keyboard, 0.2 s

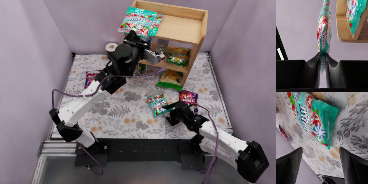R 165 885 378, -27 73 63, 28 69 -67, 72. L -25 423 534, 31 -7 95, -2 100 8, 7. Camera 951, -1 86 51, 100 2 0

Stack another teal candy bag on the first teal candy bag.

L> d9 f4 w22 k1 x7
